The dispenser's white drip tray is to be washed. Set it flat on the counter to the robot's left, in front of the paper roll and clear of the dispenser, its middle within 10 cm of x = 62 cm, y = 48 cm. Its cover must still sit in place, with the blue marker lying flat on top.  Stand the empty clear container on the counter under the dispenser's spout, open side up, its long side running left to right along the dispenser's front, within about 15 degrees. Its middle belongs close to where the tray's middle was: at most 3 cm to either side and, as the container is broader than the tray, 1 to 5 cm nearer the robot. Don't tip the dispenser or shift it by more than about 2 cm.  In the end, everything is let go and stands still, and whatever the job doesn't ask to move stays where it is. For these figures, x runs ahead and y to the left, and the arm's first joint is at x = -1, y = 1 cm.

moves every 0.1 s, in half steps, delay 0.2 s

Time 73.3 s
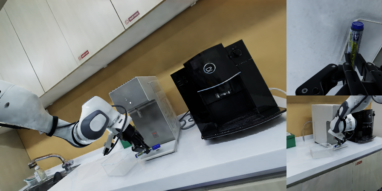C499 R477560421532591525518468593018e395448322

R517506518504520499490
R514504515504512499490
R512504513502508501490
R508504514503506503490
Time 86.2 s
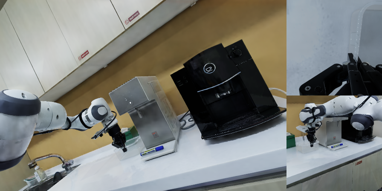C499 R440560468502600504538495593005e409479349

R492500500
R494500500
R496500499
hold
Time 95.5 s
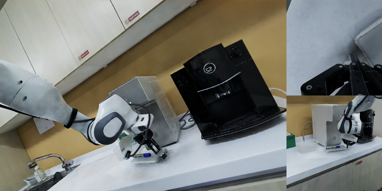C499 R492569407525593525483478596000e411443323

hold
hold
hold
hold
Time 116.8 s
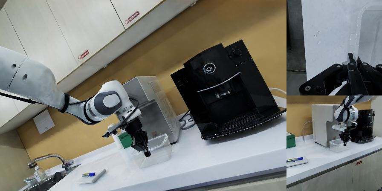C499 R477559407501600503537497593005e413440318

R510500514
R510500514
R510500512
R508500508
R505500505
R505500503
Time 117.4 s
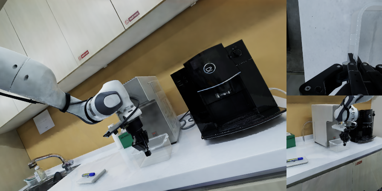C499 R477559408501600504538496592005e413440319

hold
hold
hold
hold
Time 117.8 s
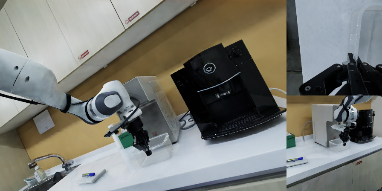C499 R478560409502600504538495592005e413441320

hold
R498498499500500500540
R498496499500500500540
R498494499500500500540
R498490499500500500534
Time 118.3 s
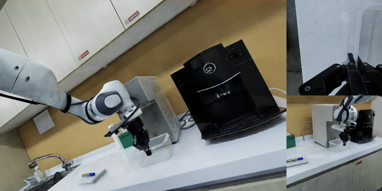C499 R478560409502600504538495592011e413441320

R497474497508500498524
R497460497513500494515
R489436482519500493506
R477422463521500494500
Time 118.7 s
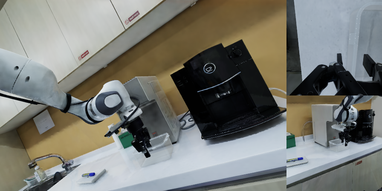C499 R479559409503600506538494592046e413440319

R462420444516500498500
R449448437510500507500
R441478436506500513500
R442494439504500515500
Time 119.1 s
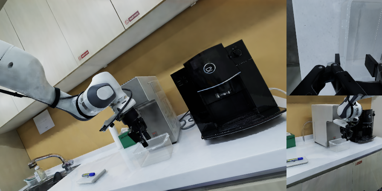C499 R482546407513598514536483592050e413434309

R450500445501502512500e471488448
R458496452500502506500
R469496463
R482496472
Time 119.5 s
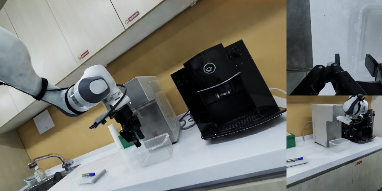C499 R476542400506598517538482591050e416429296

R488498478
R491502482
R491504484
R489506484
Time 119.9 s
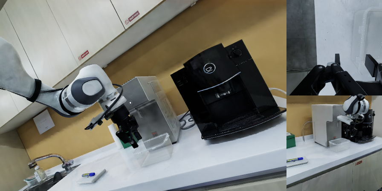C499 R474541398507598517538481591050e411429295

R490506488
R492504494
R495502497
hold
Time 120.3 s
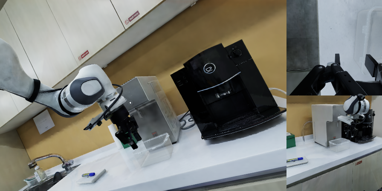C499 R473541396507599516538483591050e410429294

hold
hold
hold
hold
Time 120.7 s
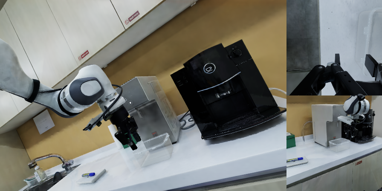C499 R473541396506599516538483591050e410429294

hold
hold
hold
hold
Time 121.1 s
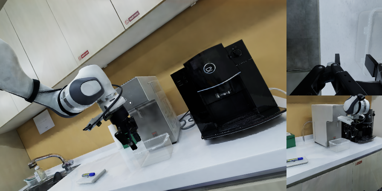C499 R473541396506599516538483591050e410429294

hold
hold
hold
hold
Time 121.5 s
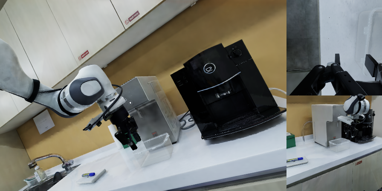C499 R473541396506599516538483591050e410429294

hold
hold
hold
hold
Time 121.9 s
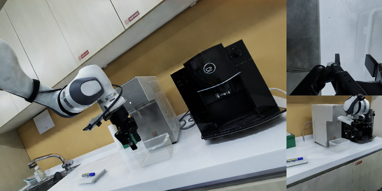C499 R473541396506599516538483591050e410429294

done
